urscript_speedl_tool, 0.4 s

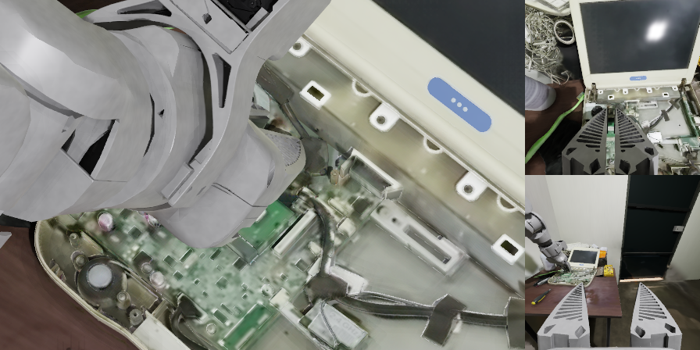R 43 591 -141, 57 34 75, 80 -3 -60, 119. L -3 767 334, 27 90 35, 72 5 -69, 15. Camera 804, 0 93 38, 100 1 0

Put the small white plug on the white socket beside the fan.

speedl(in_tool([0.000, 0.000, 0.000, 0.00, 0.00, 0.00]), a=5) # right
rq_move(3) # right
speedl(in_tool([-0.003, 0.000, 0.007, 0.00, 0.00, 0.00]), a=5) # left
rq_move(228) # left
